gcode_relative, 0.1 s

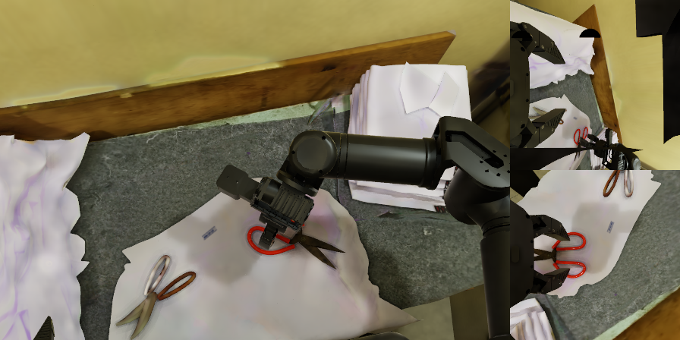R 355 -21 46, 0 1 -100, 76 -64 0, 74. L 268 436 251, 75 -34 -57, -42 -91 0, 108. Camera 173 67 1015, 31 -6 -95, -20 -98 0

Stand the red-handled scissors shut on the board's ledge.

T1 G91 G1 X0.0 Y0.2 Z-2.5 A0.0 B0.0 C0.0 S73.1
